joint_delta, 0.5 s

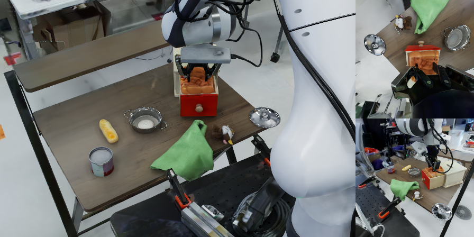R joints -3 39 -4 -107 6 151 11, 647 -76 112, 7 -1 -100, 39 92 2, 49. Camera -317 436 954, 67 -31 -68, -42 -91 0

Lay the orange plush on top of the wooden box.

R502455481583488357505460
